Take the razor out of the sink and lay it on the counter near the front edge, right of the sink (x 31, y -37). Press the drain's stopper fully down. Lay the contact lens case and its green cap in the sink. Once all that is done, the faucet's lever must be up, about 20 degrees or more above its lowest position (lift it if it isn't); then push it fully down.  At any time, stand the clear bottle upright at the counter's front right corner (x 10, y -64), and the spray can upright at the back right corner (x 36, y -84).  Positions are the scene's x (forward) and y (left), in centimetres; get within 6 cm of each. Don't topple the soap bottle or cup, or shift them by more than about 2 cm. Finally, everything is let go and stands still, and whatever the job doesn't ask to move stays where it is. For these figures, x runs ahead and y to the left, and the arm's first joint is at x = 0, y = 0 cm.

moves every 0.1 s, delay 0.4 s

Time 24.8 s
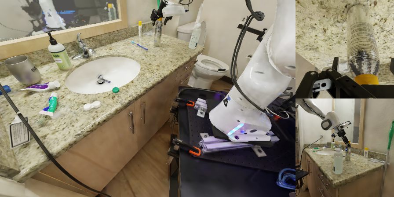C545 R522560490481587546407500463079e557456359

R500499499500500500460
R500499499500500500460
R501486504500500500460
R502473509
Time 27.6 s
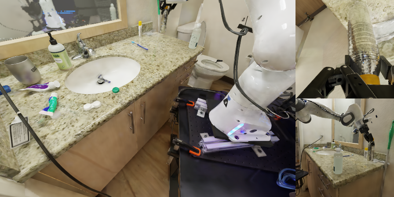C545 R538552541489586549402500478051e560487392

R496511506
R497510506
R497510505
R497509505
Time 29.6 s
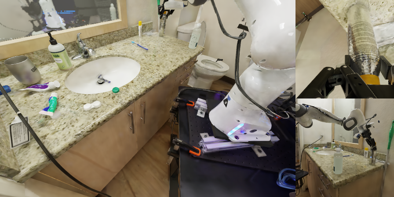C545 R536560546488586549403500477051e561498397

R500503497
R500502496499500499538
R500502496499500499538
R500502496499500499538
R501498499500500499529
R503486496501500500519
R505476492501500500510
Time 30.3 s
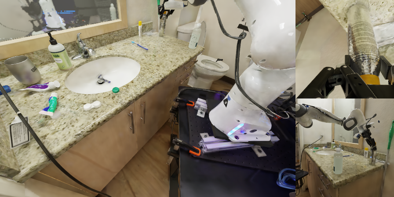C545 R536561546488587549403500477055e561498397

R507462483
R509450474
R512449461
R515453450
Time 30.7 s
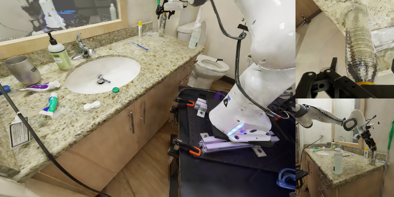C545 R536562545488587547403499477088e561497396

R515468453
R514482460
R512491469
R512495477502500498500
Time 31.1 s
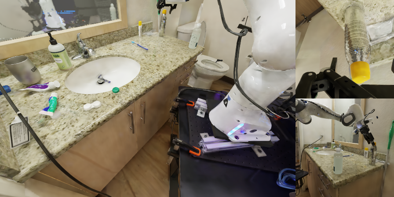C545 R536551541487587548403498477088e560488392

R511495482502500497500
R511493484503500497500
R509491488503500497500
R509490492503500498500
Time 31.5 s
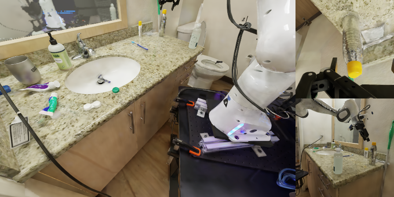C545 R538546531486588546403497477088e559475384

R508490495503499498500
R508490498503499498500
R508490499503500498500
R507490500503500498500
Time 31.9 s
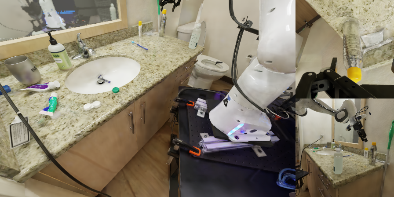C545 R539547527487588546403498477088e559472381

R506492499503500498500
R503494498
R502497498
hold
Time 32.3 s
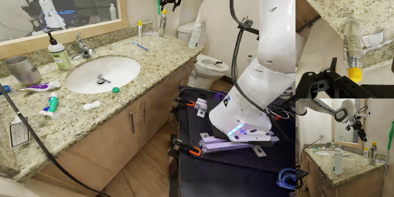C545 R540546527488588546403498477088e560471380

hold
R500501502
R500501502
R500501502
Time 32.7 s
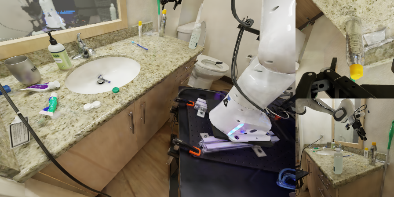C545 R541544526489587548403500477088e560469379

R500501502
R500501502
R500501502
R500501502
R500501502
R483509493499498500500e496501499
R439532467496494499500e487499491
R377561423492486497500e475495478
R389555429493488498500e477495479
R352568382491482498500e471489466
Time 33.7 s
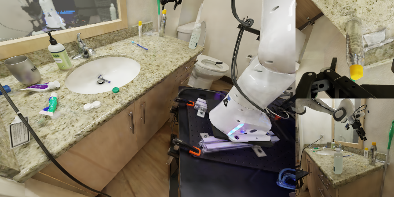C545 R541544526489587548403500477088e559469378

R403544410494488499500e483488474
R377555359492481497500e482483462
R419535393494486498500e491484471
R397544339493478498500e489480460
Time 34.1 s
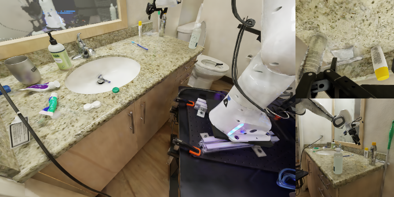C545 R511559509486590541407502464088e553469374

R434528381495485499500e495483470
R427533340495479498500e495481462
R458520387496486499500e500484473
R460521369496483499500e500484470
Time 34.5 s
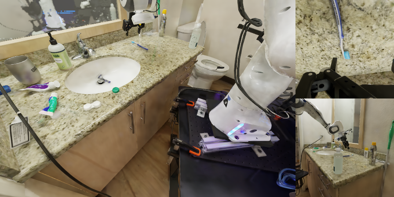C545 R478575479483593533414503448088e546468367

R475514393497487499500e502485475
R489507428498492499500e505488483
R501500464
R508495493
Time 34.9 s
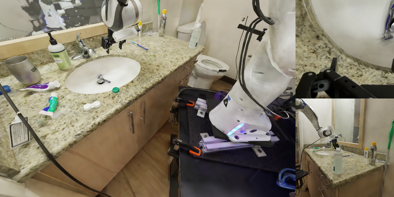C545 R450587432478595523430501429088e541465356

R510493505
R509494506499503500500
R507495504
R506496502
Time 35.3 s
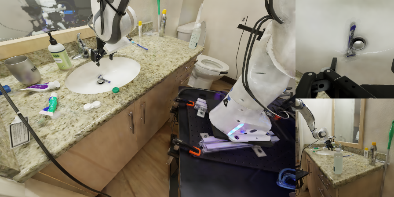C545 R443591408476595519439501421088e540463351

R503497499
R501499497
R500500497
hold
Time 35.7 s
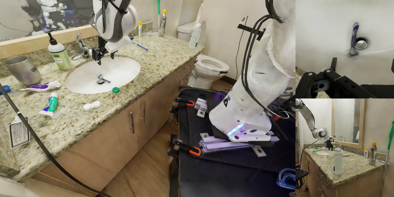C545 R444590410476595519438501421088e541462351

hold
hold
hold
hold
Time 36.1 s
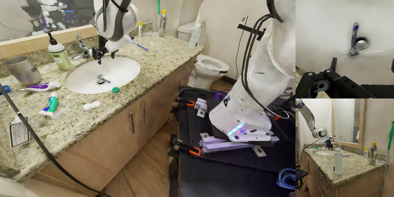C545 R445589410476595519437500422088e542462351

hold
hold
hold
R495514502501501500460
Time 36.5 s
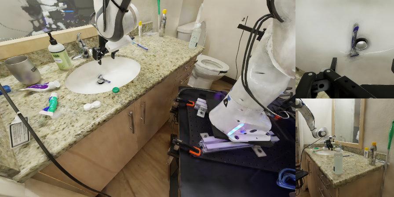C545 R445590410477595519437500422088e542462351

R491528504501503500460
R487542506501504501460
R483553509501504501462
R478558512502503502472
R479548513502503502482
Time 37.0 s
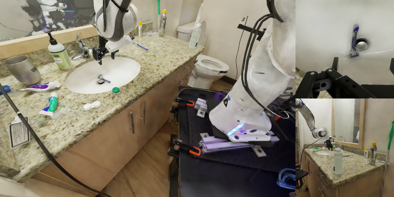C545 R446590409477596519437500423079e541462351

R478547515502502502493
R478546516503501502500
R478546517503500503500
R479544516503500503500
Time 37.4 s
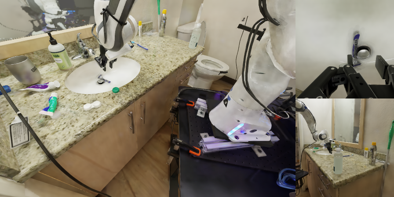C545 R445602409479596518434500425039e536468354

R481540515503500503500
R483535514503500503500
R484529513503500503500
R486525512502500503500
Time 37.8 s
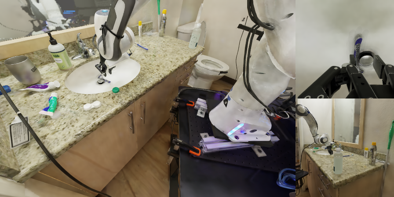C545 R441613412480596518433500425036e530477357

R487521511502501503500
R489519510502501503500
R490517508502500503500
R490516507502500503500
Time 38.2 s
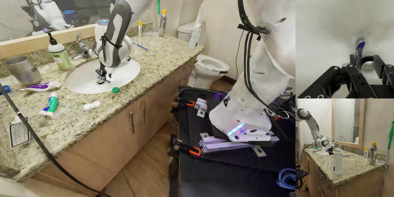C545 R439621413480596518434500425036e526484359

R491516507502500503500
R491516507502500503500
R491515507502500503500
R492513507502500503500
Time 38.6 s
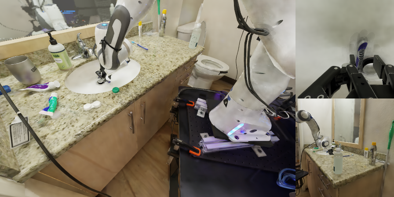C545 R438624415480596518433500426036e525487360

R493511506502500503500
R493510506502500502500
R494509505502500502500
R495509505
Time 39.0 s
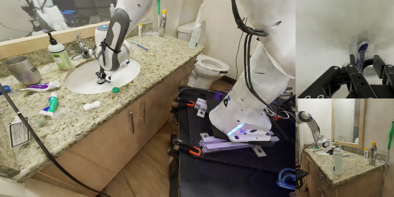C545 R437626415479596519433500426036e524489360

R496507503
R497504502
hold
R499498499
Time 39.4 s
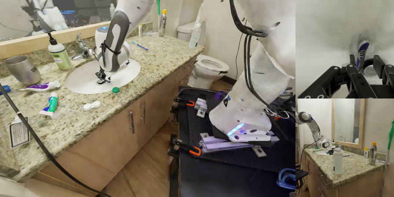C545 R436628416478596519433500425036e524491361

R500498498
R502498498
R503498499
R503499499
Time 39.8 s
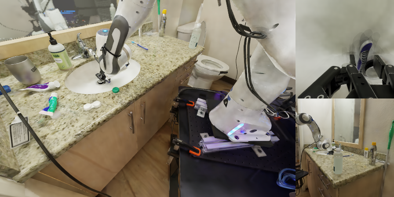C545 R435629417477595520434500425036e523493361

R503499499
R503499499
R502499499
R502499499
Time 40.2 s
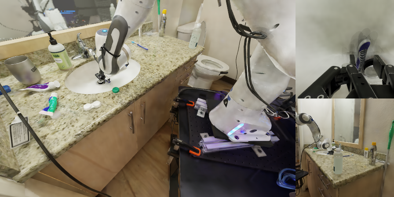C545 R435629417477595521433500426036e522493360

R502498499499500500464
R502498499499500500464
R502498499499500500468
R502498499500500500478
R502498498500500500487
R502498498500500500488
R507484496500500500488
